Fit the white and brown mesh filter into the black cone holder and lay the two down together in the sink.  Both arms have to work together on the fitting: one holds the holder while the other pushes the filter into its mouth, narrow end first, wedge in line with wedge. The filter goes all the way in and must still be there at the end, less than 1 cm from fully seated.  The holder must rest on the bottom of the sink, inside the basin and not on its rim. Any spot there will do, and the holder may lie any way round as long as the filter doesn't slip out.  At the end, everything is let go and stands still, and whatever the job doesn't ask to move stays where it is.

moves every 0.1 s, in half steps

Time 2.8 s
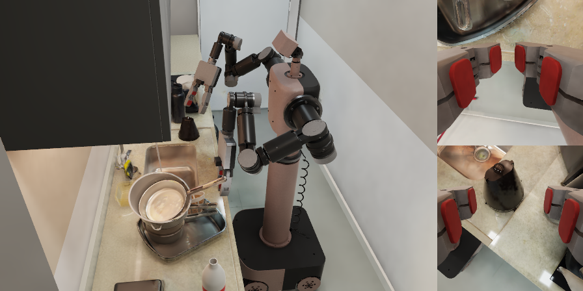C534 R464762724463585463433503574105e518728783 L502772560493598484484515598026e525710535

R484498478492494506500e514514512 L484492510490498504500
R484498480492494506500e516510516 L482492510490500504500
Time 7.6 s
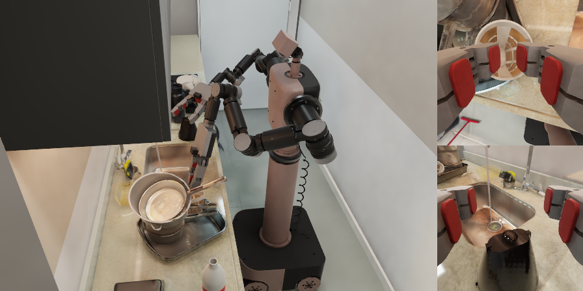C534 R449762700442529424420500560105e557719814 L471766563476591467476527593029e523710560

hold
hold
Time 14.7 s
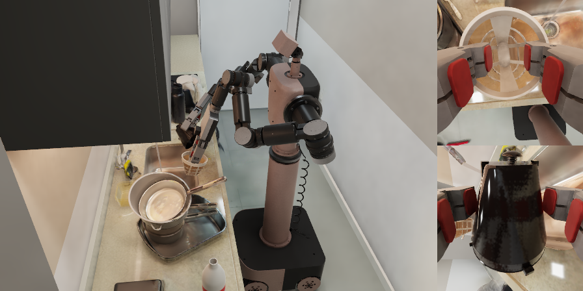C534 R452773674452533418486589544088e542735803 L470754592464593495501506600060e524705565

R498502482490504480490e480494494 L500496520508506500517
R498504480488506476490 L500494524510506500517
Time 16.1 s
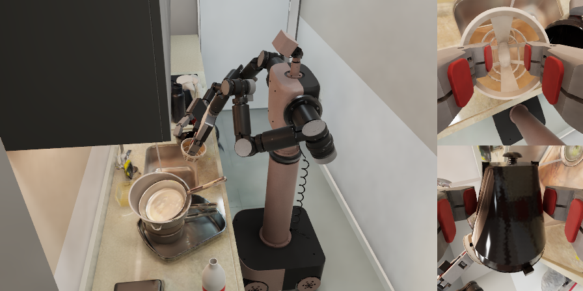C534 R451776661460533415540590517088e532738795 L468751609463589529524479595060e524712558

R498504482490504482490 L498500518512512502517
R498502484490504482490e496518482 L498500520514514504517
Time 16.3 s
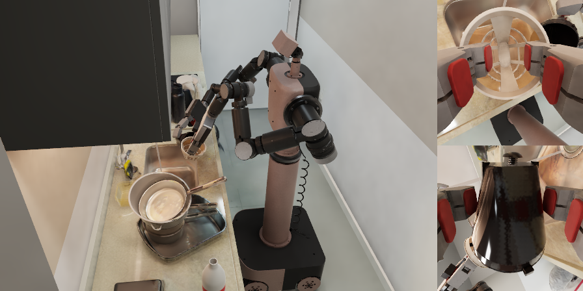C534 R451778658462533414549587512088e530738793 L468751612464586537530473591060e524715555

R500504480488504478490 L496500524516516506517
R498502480488504480490 L496502520514514506517
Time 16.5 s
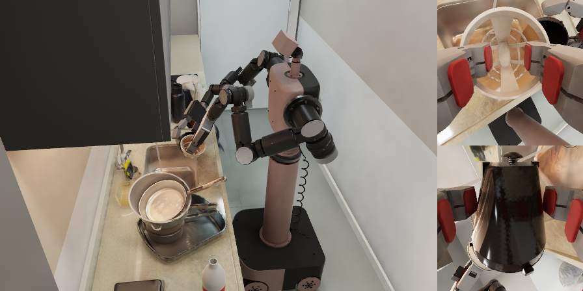C534 R451778656463533413556583507088e530740791 L467751615465583544537469588060e525719553

R498504482490504480490 L496502520512516508517
R498506480488506478490e498522476 L496502524514520512517
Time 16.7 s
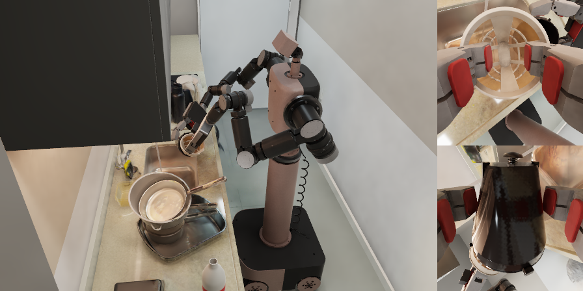C534 R451779655464533413561579504088e529740790 L467751617465580549542467585060e526721552

R498502482490504484490e504526478 L498502518510514510517
R500502482490504482490 L498502518508514512517
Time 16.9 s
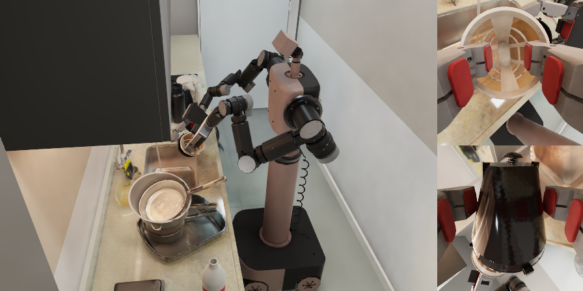C534 R451779652465531412566575500088e529743788 L467751618465576554549466580060e527725550

R498504480488504478490 L496500524510522516517
R498504484492502484490 L498502516506514512517
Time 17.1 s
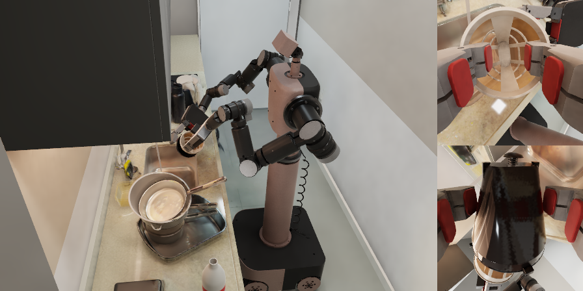C534 R451780650466530411573568495088e528744785 L466750622464571560559467574060e529730549

R496502484492504484490e502518480 L496502516504512514517
R498502480488506480490e504526474 L496500524504520520517
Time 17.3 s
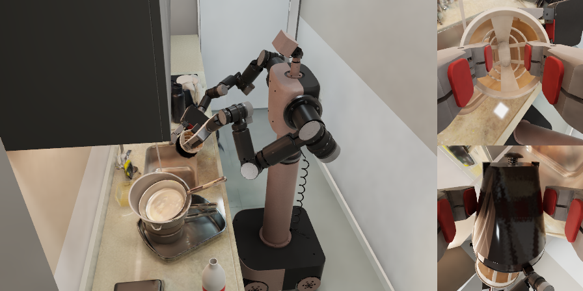C534 R451780648466530411577563492088e528745783 L466750624463568564565470570060e530732548

R500500484490504486490 L498502516502514514517
R500504484492502484490 L496504516502514516517
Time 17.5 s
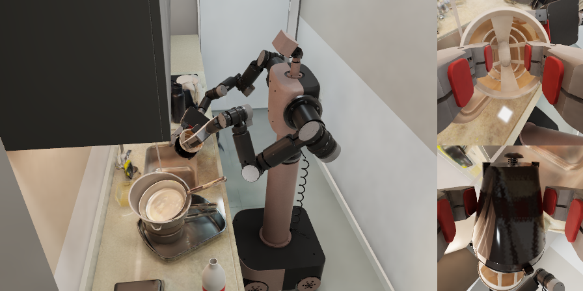C534 R451781646467529410581557489088e528746781 L465750626463565566571474565060e531735547

R498506478488504478490 L494506522502520524517
R496500486492504488490 L494514520500510514517
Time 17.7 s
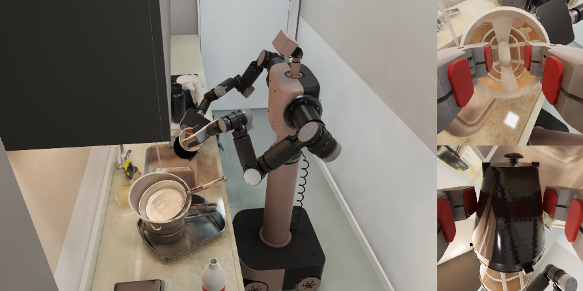C534 R451781645468528409585551486088e527747780 L465750628463562569577479561060e533737546

R498498496 L492518518500502502517
L492518520500500500517
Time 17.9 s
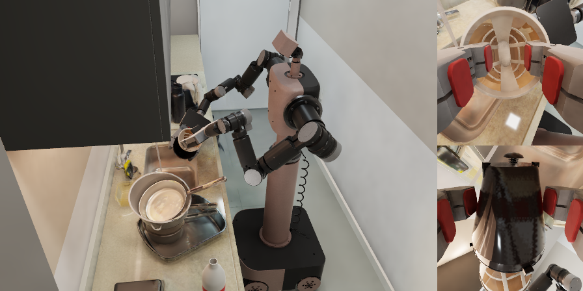C534 R451781644468528409585550485088e527747779 L463752630462562569577480560060e533739547

L492516518500500500517
L492518516500500500517
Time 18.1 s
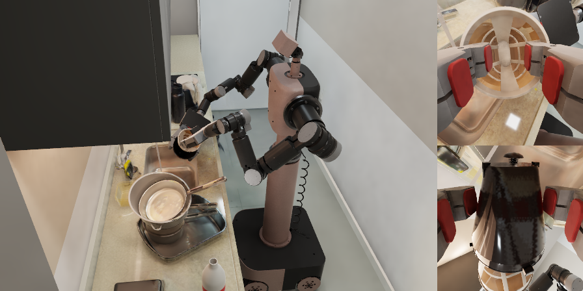C534 R451781644468528409585550485088e527747779 L462754632462562569577480561060e534740548

L490520516500500500517
L492522516500500500517
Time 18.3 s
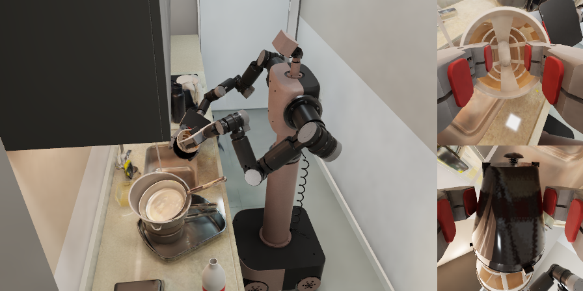C534 R451781644468528409585550485088e527747779 L461756634462562569577480561060e534740549

L492522514500500500517
L494520514500500498517
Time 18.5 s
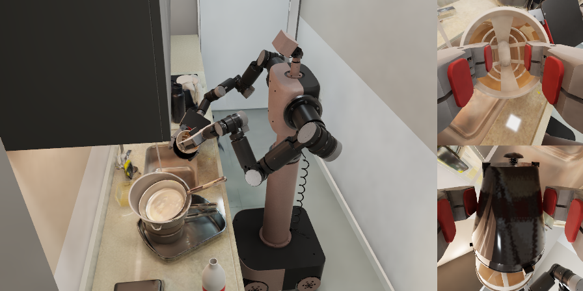C534 R451781644468528409585550485088e527747779 L460759635462562569577480561060e535741550

L494518512500500498517
L492518512500500500517
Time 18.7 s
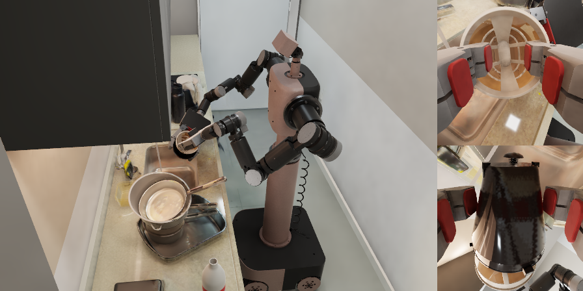C534 R451781644468528409585550485088e527747779 L459761637462562569577480561060e535742551

L492518512500500500517
L496516512500500500517
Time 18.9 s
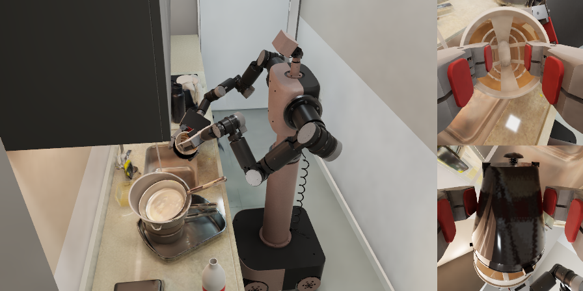C534 R451781644468528409585550485088e527747779 L458762638462562569577480561060e535742551

L496514510500500500517
L496512510500502500517
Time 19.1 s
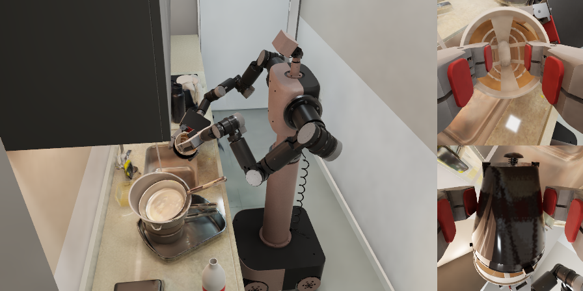C534 R451781644468528409585550485088e527747779 L458764639462562569577480561060e536743552

L496510508500500500517
L496508506500500500517
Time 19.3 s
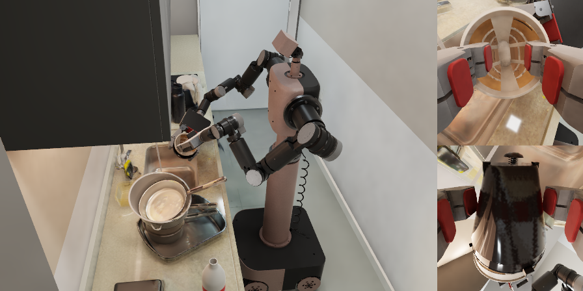C534 R451781644468528410585550485088e527747779 L457765640462562569577480561060e536743552

R500500500498498498490 L496508506500500500517
R500500500494498498490 L496508506500500500517
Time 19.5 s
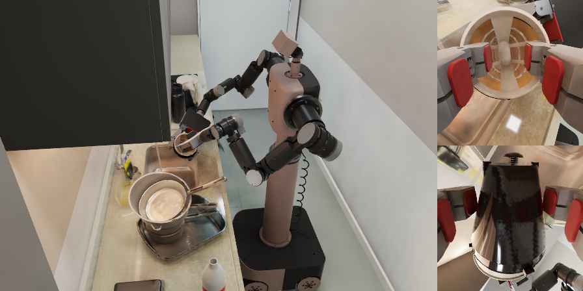C534 R451781644468527409585550485088e527747779 L457766640462562569577480560060e536744553

R498498500494498498490 L498508506500500500517
L498508504500500500517
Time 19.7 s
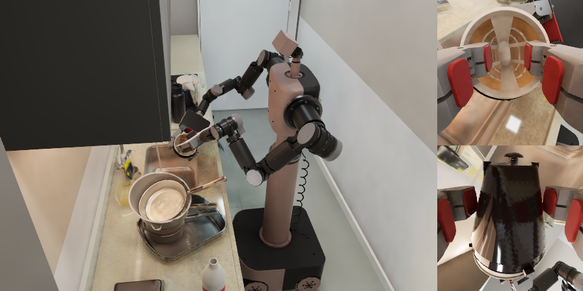C534 R450781644469525408586549485088e528749778 L456766641462562569577480560061e536744553

L498508504500500500517
L498506504500500500517
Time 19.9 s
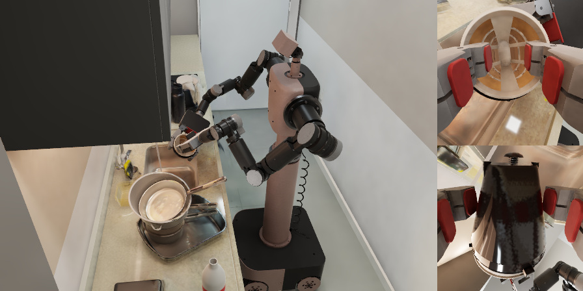C534 R450781644469525408586549484088e528749778 L456767641462562569577480561061e537744553

L498504504500500500517
L498504504500500500517
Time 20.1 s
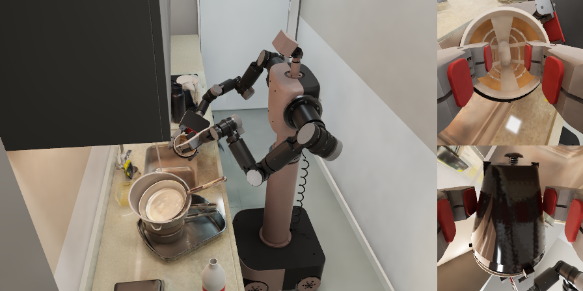C534 R450781644469525408586549484088e528749778 L456768642462562569577480561061e537744553

L498504504500500500517
R500500500498500498490 L498504504500500500517
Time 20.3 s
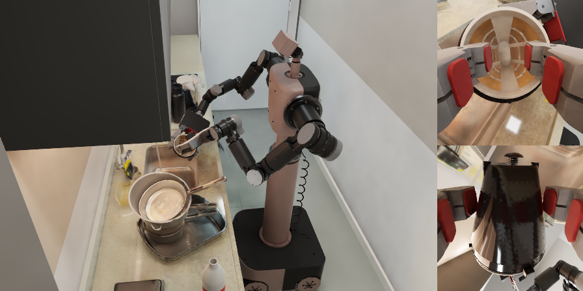C534 R450781644469525408586548484088e528749777 L456768642462562569577480561061e537744554

R500500500496498498490 L500504502500500500517
L500504502500500500517
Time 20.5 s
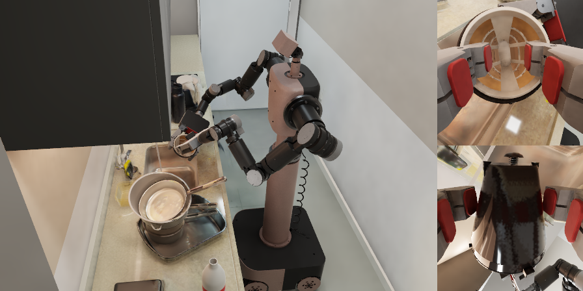C534 R450781644470524408586548485088e528749777 L456769642462562569577480561061e537744554

L498504502500500500517
L498502502500500500517
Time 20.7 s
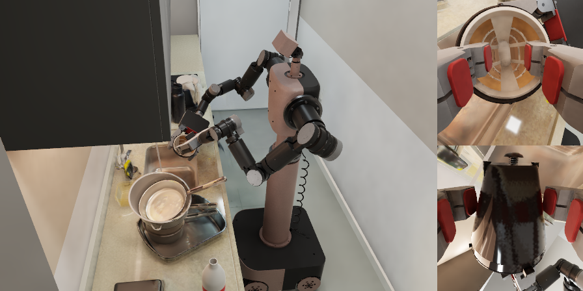C534 R450781644470524408586548484087e528750777 L455769642462562569577480561061e537745554

L500504504500500500517
L498504504500500500517
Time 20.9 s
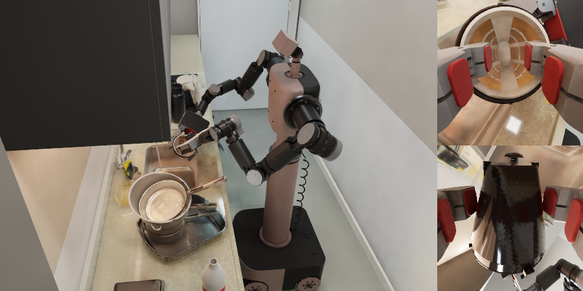C534 R450781644470524408586548484087e528750777 L455769643462562569577480561061e537745554

L498502502500500500517
L498502502500500500517
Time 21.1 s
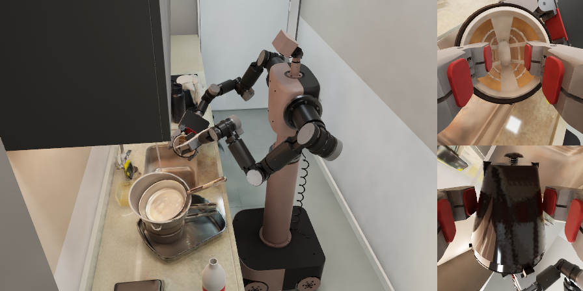C534 R450781644470524408586548484087e528750776 L455770643462562569577480561061e537745554

L500504502500500500517
L500502502500500500517
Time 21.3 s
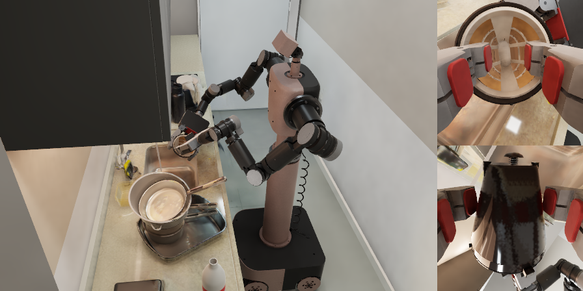C534 R450781644470524408586548484087e528750776 L455770643462562569577480561061e537745554

L500500502500500500517
L500500500500500500517
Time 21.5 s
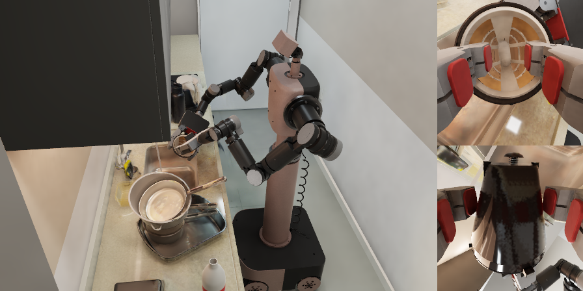C534 R450781644470524408586548484087e528750776 L455770643462562569577480561061e537745554

L500500500500500500517
L500498500500500500462
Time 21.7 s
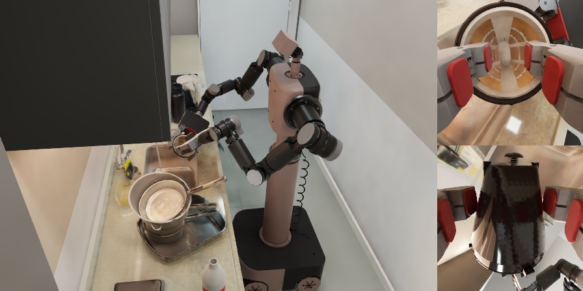C534 R450781644470524408586548484087e528750776 L455770643462562569577480561054e537745554

L500500500500500500462
L500500500500500500492
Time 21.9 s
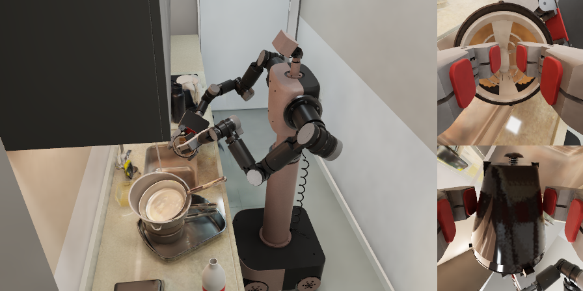C534 R450781644470524408586548484087e528750776 L455770643462562569577480561029e537745554

hold
hold
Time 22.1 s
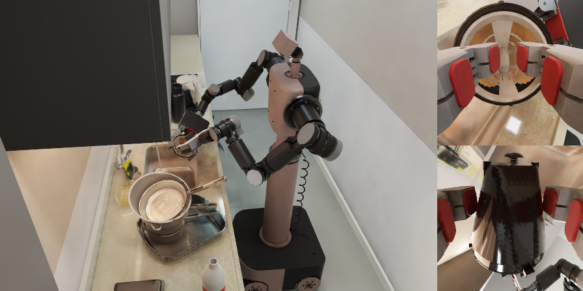C534 R450781644470524408586548484087e528750776 L455770643462562569577480561029e537745554

hold
hold
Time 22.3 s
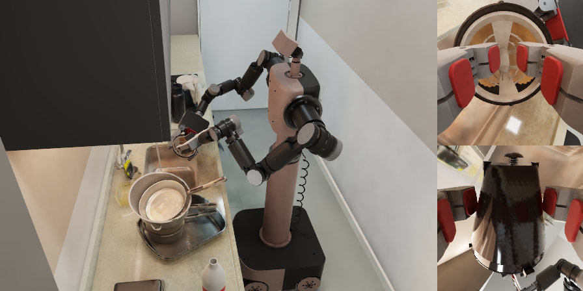C534 R450781644470524408586548484087e528750776 L455770643462562569577480561030e537745554

hold
hold
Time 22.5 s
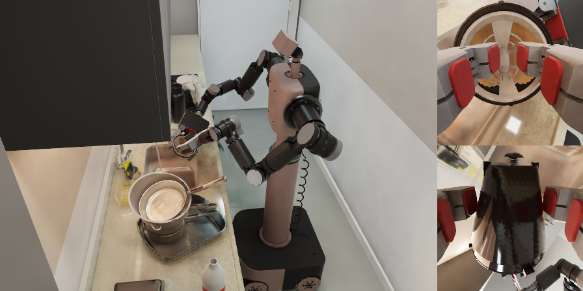C534 R450781644470524408586548484087e528750776 L455770643462562569577480561030e537745554

L504492494
L508486486
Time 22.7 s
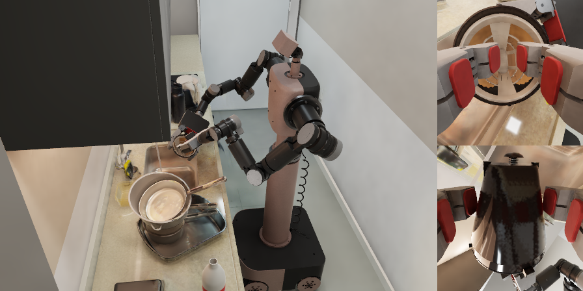C534 R450781644470524408586548484087e528750776 L456769643462561569577480560030e537745554

L512472478
L516464470
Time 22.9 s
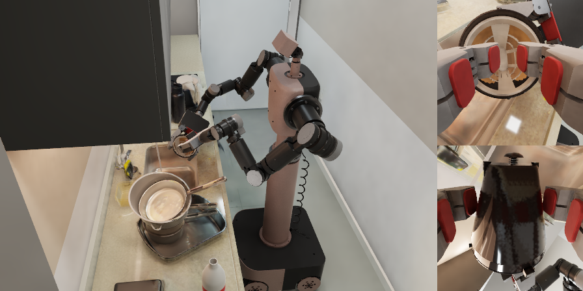C534 R450781644470524408586548484087e528750776 L457766640462561569577480560030e536744553

L518456468500500500540
L520452468500500500540
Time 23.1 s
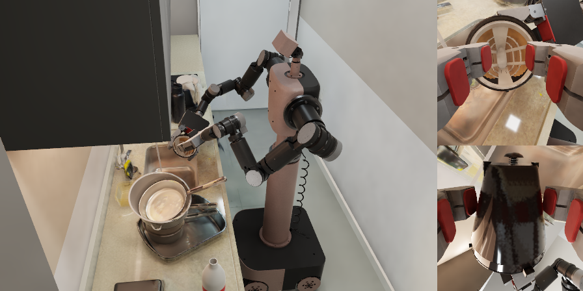C534 R450781644470524408586548484087e528750776 L459762638462562569577480560056e536743551

L520448468500500502540
L522446466500500502537
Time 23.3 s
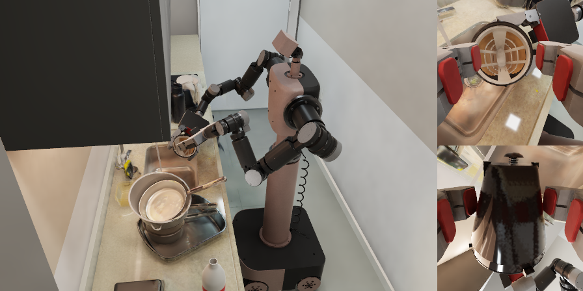C534 R450781644470524408586548484087e528750776 L462755633462561569577480560094e534741549

L512468482500500500517
L500492496
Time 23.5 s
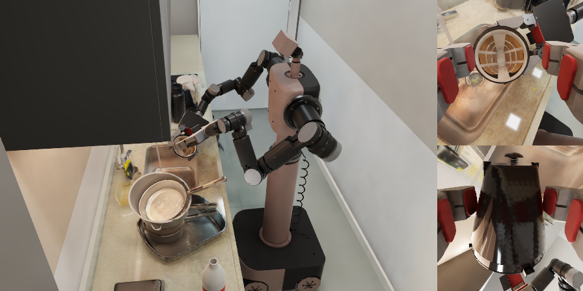C534 R450781644470524408586548484087e528750776 L463752632462561569577480560104e534739548

hold
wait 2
R496512502504504494490
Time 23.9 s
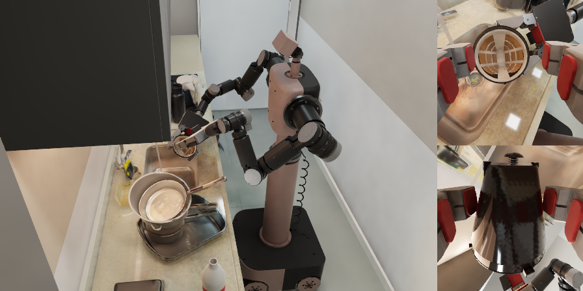C534 R450781644470525408587546484087e528749777 L463753632462561569577480560104e534739548

R492522504508508488490
R494526504510506488490
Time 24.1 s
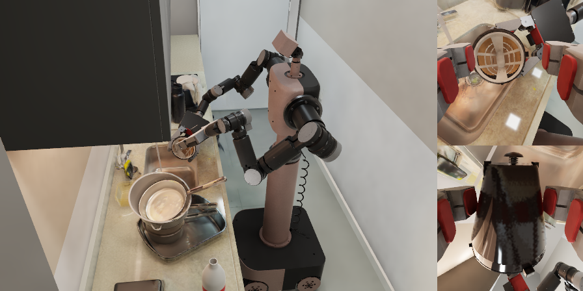C534 R450784644469529410589542483088e526747778 L463753632462561569577480560104e534739548

R494526506510506488490
R492526506508508488490
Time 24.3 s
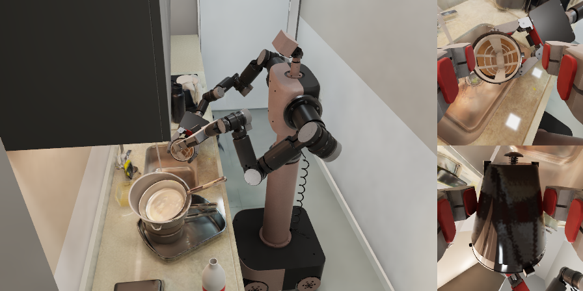C534 R448787645468534412591538481088e524745779 L463753632462561569577480560104e534739548

R492522504508506490490e504514486
R494522502508506488490e508524478
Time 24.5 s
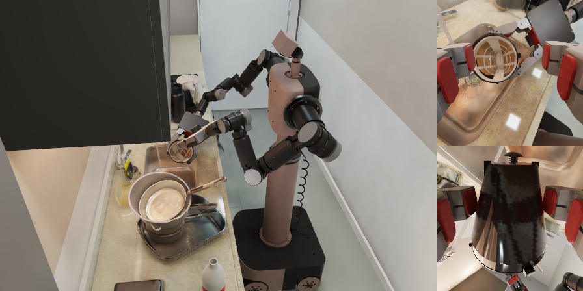C534 R447789646467538414592535480088e524746778 L463753632462561569577480560104e534739548

R492522502508508486490
R490522502510508486490
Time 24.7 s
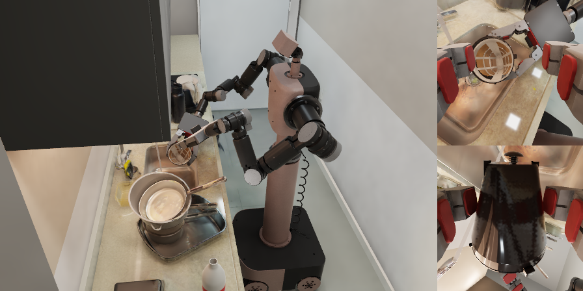C534 R447793646466543416593530478088e525747775 L463753632462561569577480560104e534739548

R492518502508508490490
R492518502506508490490e504518474
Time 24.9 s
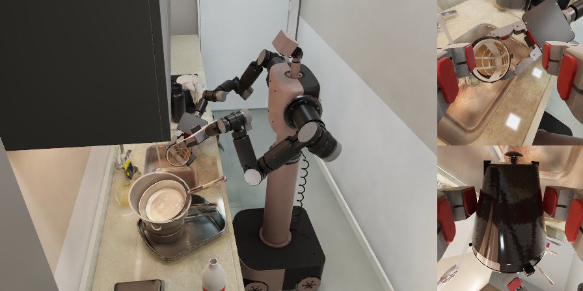C534 R446794647466547419593527476088e524748773 L463753632462561569577480560104e534739548

R492524504508510486490
R490522502508510486490
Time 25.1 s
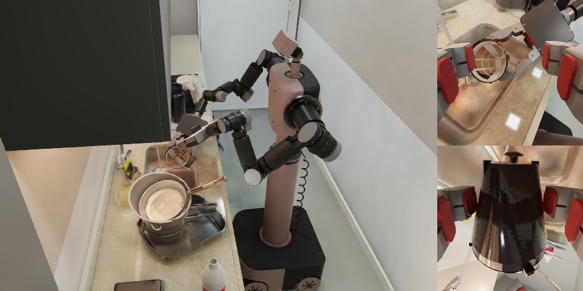C534 R445797647465552422594523473088e524750770 L463753632462561569577480560104e534739548

R492518500506508490490
R492518502508508490490
